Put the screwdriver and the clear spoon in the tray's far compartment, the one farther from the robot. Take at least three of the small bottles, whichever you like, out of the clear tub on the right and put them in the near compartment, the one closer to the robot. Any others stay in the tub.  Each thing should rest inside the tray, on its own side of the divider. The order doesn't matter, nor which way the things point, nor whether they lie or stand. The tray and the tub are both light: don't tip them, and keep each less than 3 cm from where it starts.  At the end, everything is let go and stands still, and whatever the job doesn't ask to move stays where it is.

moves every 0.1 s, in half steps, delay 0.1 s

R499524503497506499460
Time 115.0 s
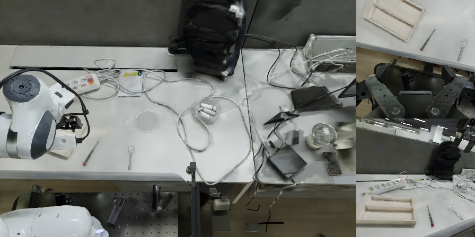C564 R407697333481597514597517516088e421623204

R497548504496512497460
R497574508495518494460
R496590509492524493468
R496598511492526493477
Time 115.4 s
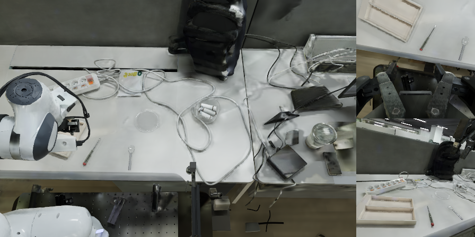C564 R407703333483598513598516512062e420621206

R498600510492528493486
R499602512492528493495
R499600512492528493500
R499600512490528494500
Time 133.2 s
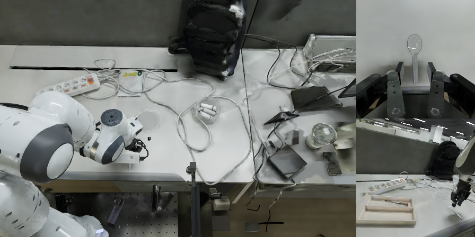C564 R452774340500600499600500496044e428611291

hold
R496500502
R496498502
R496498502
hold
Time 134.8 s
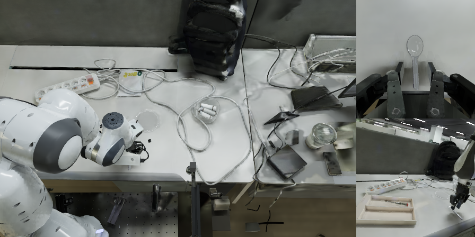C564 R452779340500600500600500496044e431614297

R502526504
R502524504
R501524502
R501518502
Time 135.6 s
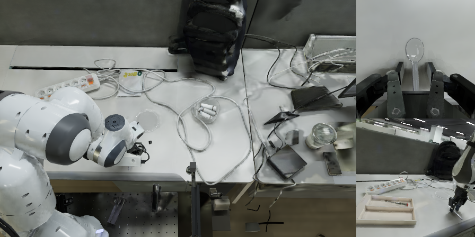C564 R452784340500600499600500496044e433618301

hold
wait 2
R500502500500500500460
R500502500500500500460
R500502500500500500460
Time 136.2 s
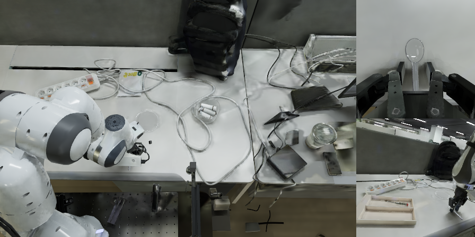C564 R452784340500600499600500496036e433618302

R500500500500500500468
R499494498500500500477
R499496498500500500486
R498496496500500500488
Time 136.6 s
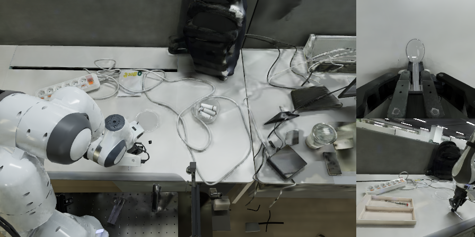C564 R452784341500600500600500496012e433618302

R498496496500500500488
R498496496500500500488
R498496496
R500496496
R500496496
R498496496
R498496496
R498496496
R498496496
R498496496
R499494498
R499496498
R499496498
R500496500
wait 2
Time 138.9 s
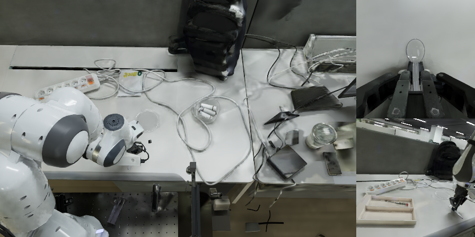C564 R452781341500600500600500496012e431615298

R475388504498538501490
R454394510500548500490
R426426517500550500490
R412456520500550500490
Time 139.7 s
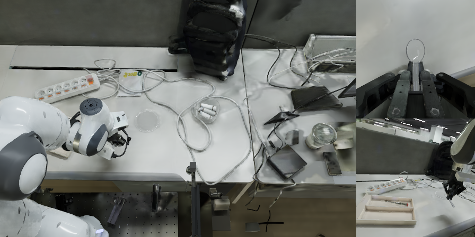C564 R437762346500600502591501460012e419606280

R410504539496548500490
R410504543496548500490
R411508545496548500490
R410510548496548500490
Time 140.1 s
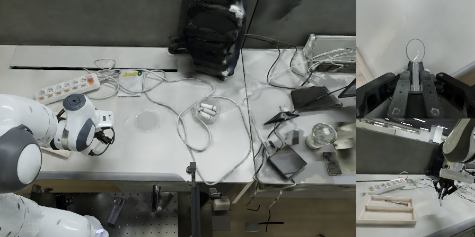C564 R422762351499600502578502437012e415606281

R410514548496548500490
R407516547493548499490
R407518547493550499490
R407518547493550499490
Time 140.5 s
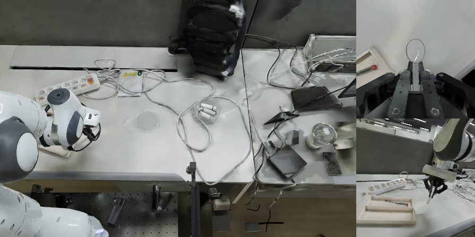C564 R409761356499600503561503421012e413607283

R408520549495548498490
R408520549495548498490
R408520549495548498490
R408522549495550498490
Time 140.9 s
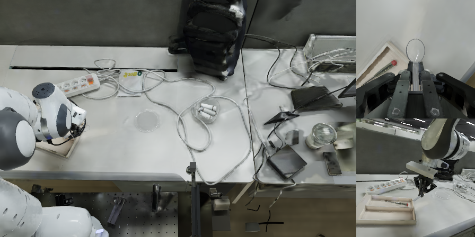C564 R395761361499600503541503409012e409608287

R410522548495550498490
R412522547494548496490
R414522548494548496490
R415524550494548496490
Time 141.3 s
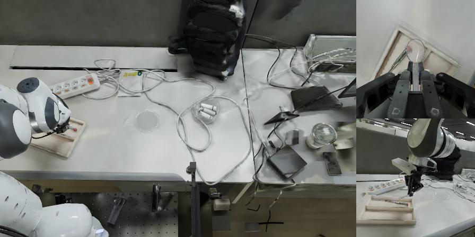C564 R381761366498600503518503402012e405611292

R414524552494550496490
R414526552493550495490
R414526552493550495490
R412526552495550494490
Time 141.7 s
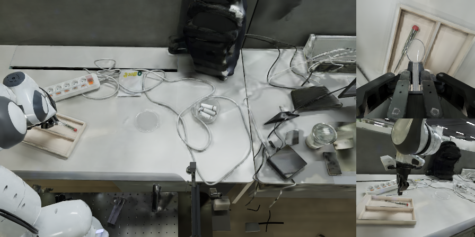C564 R370761371497600502498502400012e401613295

R416540551496548496490
R421554547496544496490
R444574540496532496490
R464586532495520494490
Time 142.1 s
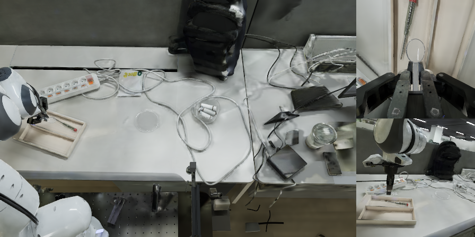C564 R356763376497600502474501403012e395618300

R481588525495512494490
R489570523497508495490
R493560522500508496490
R494554519501506497490
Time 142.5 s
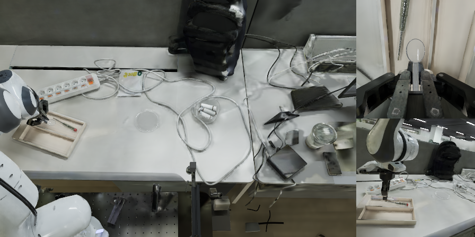C564 R353771377499600499470499405012e391623306

R495550516501506497490
R495546516
R497546515
R496544513
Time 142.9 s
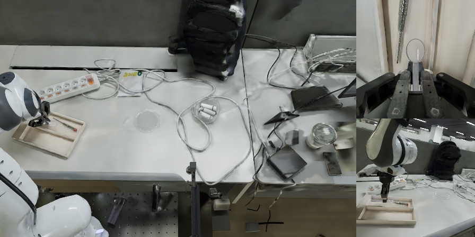C564 R353775378499600499469498405012e389625308

R496544513
R497544513
R496540513
R496534513
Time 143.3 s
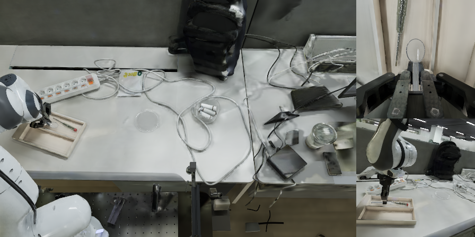C564 R353778377499600499469498405012e389627309

R497530515
R497526515
R497526515
R496524513
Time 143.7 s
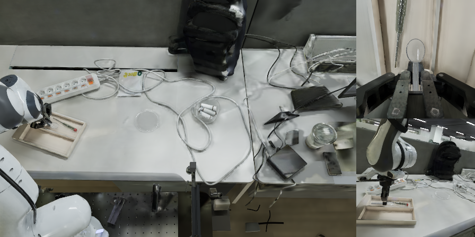C564 R353779377499600499469498405012e389627310

R495524512
R496518509
R498510505
R499502503502500499514
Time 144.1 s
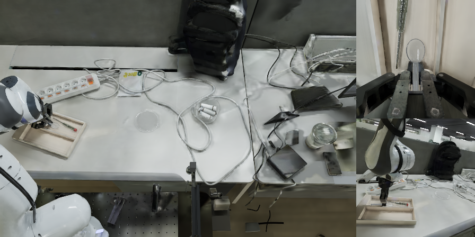C564 R352782379500600499467499405012e386630311

R501496502503500501511
R502494499500500500511
R503494496
R502494495
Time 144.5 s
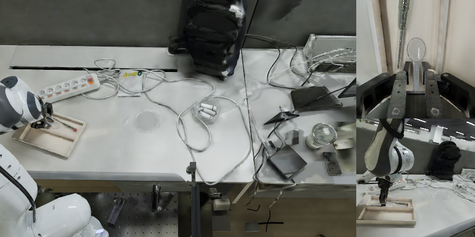C564 R352783380500600500467500406023e386631312

R502494495
R502494495
R502494495
R502494495
R502494495
R504496494
R504498494
R504498494
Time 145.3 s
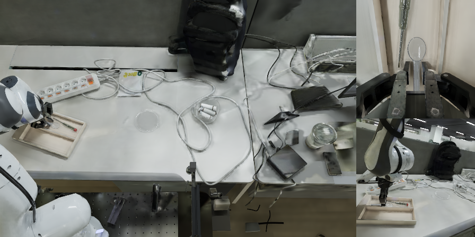C564 R352782380500600500467500406023e386630312

R504498494
R502500495
R503500496
hold
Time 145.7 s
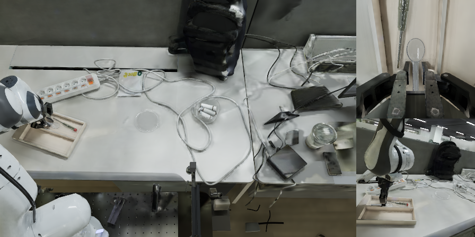C564 R352782379500600500467500406023e386630311

hold
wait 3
R500474500
R500450500
R500406500502500499500
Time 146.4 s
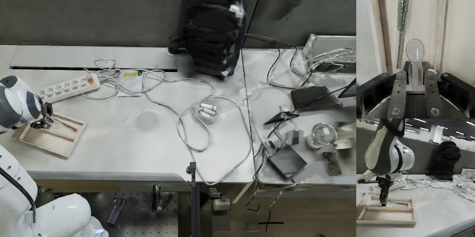C564 R352782379500600500467500406023e386630311

R502370499501502497500
R524366499503502496510
R547378496502502495510
R573420494502502495507
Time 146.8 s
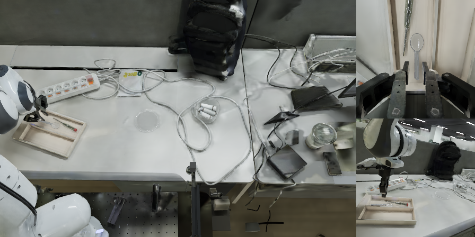C564 R353765380500600500466500406029e390621304

R592458496502500495500
R600486499502498495500
R604500501502496495500
R604500506502496495500
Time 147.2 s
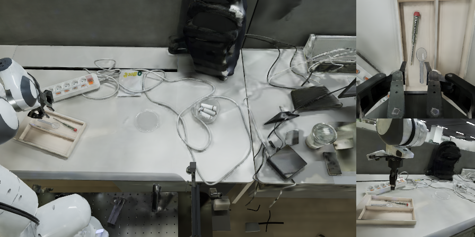C564 R363757380502600500464501407033e395615297

R601498509503496496500
R598494513505496497500
R597494514505496497500
R598494516507496496500
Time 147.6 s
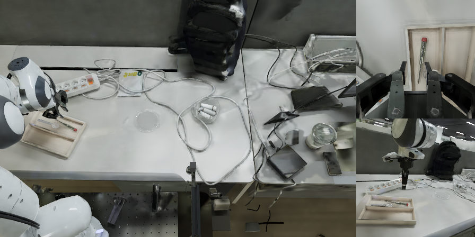C564 R378757379504600498463500407033e399614296

R598494516507496496500
R598494516507494496500
R598494516508494498500
R597494518508494498500
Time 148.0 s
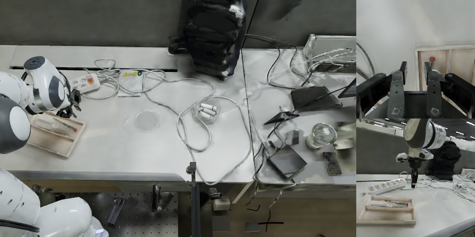C564 R395756380506600498462501408033e404612295

R598494517507496496500
R598496517507496496500
R598496517507494496500
R598496517507494496500
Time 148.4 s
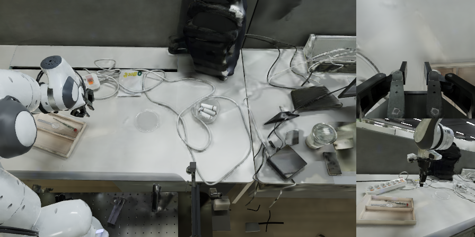C564 R409756381507600499461502408033e408612295

R599494519507494496500
R599494519507496496500
R599494519506496495500
R600494521506494495500
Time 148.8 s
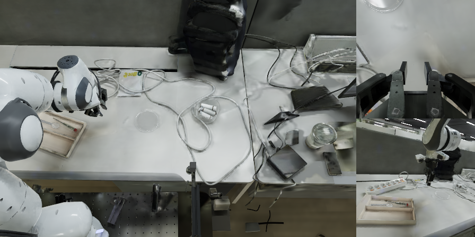C564 R422755381507600499461502408033e411612295

R601496523506494495500
R603496526506494495500
R604496528506496495500
R606498532506496495492
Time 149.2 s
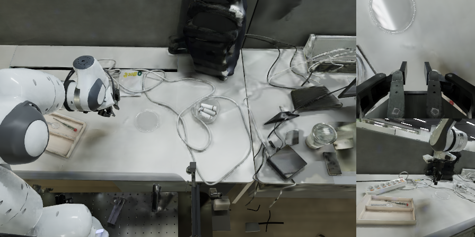C564 R438754381509600500460503408033e414612295

R607500533506496495492
R608504535504496496495
R608508537504496494500
R608510537504496494500
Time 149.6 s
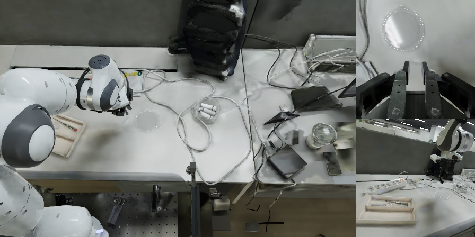C564 R452752381510600501460505409024e418612296

R608512537504496494500
R608512537504496494500
R610512536504496494500
R610512536502496495500
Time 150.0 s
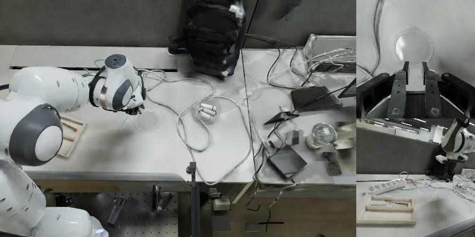C564 R464752382511599501459506409024e421613298

R612512535502496495500
R612512535502496495500
R613512532502496495500
R613512532500496496500
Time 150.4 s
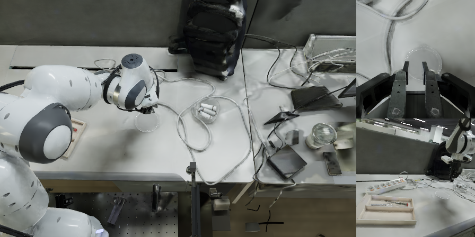C564 R481752383513599503459508409024e425616302

R613512532500496496500
R612512531
R612512531500498496500
R612512531
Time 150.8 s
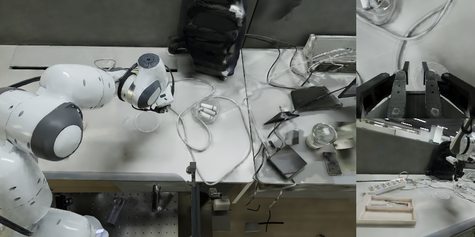C564 R495752384514599504459509409024e430619305

R612512531497498495500
R614514530497496495500
R614514530497496495500
R614516530
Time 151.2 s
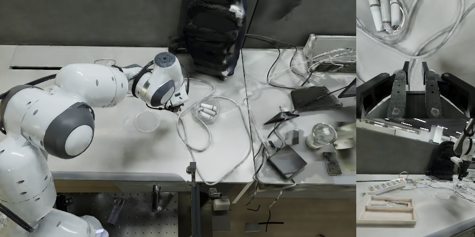C564 R510751385516599504458510410024e435623308

R615516527
R616516529498496496500
R614516530
R612522531500496496500
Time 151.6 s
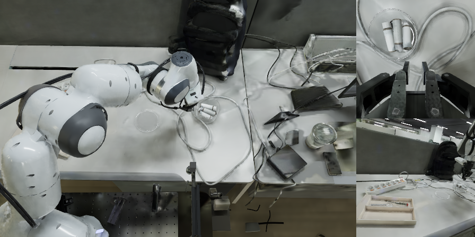C564 R524751386517598503457510410024e441628311

R610528532
R582530530
R565544530
R551554530
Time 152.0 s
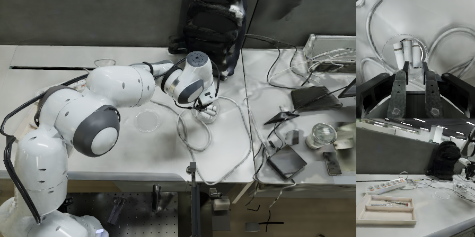C564 R537751386519598503457511411024e446633313

R536550531
R530554528
R524554526
R521552523
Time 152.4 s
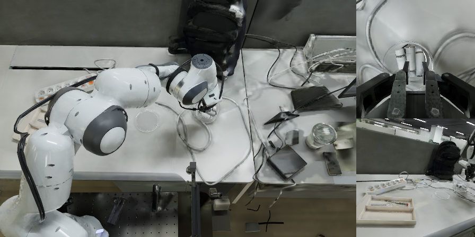C564 R541756387519598503457511410024e449639316

R519546524
R519542524
R519538524
R519538524504496498500
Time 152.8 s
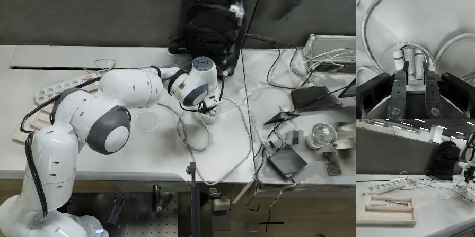C564 R542761387518598502457510410024e451642317

R520538521503496496500
R521540523503494496500
R521536523503494496500
R521530523504494496500
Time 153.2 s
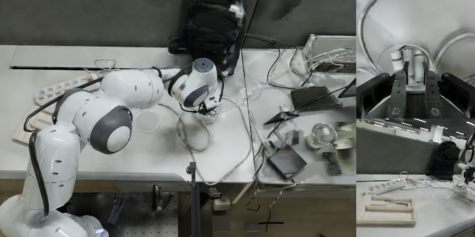C564 R542763387518598501456509410024e451643318

R519524524504494496500
R519520524505494497500
R518520522505494497500
R518520522505494497500
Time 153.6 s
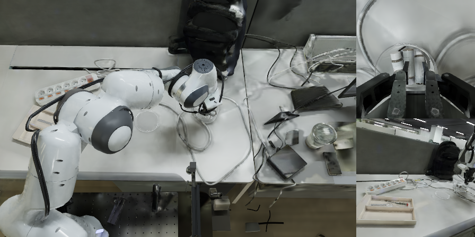C564 R542764388518598501457509410024e452645319

R516518519503496496500
R512516514
R507508510
R503502505
